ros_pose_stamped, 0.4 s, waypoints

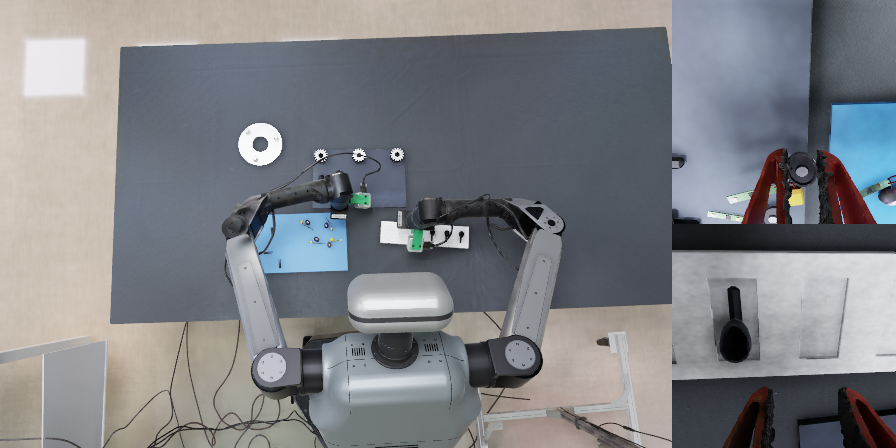R 356 -115 52, 1 9 -100, 9 99 9, 28. L 421 94 35, -2 -1 -100, -100 6 2, 13. Camera 170 116 1482, 13 -1 -99, -4 -100 0
right_pose: {position: {x: 0.3555, y: -0.1155, z: 0.0523}, orientation: {x: 0.047, y: 0.998, z: 0.046, w: 0.003}}
right_gripper: {position: 0.0275}
left_pose: {position: {x: 0.4206, y: 0.0939, z: 0.0346}, orientation: {x: 0.686, y: -0.728, z: -0.003, w: 0.009}}
left_gripper: {position: 0.0126}

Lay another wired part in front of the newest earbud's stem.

right_pose: {position: {x: 0.3462, y: -0.1243, z: 0.0488}, orientation: {x: 0.051, y: 0.998, z: 0.032, w: 0.001}}
right_gripper: {position: 0.0282}
left_pose: {position: {x: 0.4295, y: 0.0919, z: 0.0376}, orientation: {x: 0.684, y: -0.730, z: 0.001, w: 0.001}}
left_gripper: {position: 0.0000}
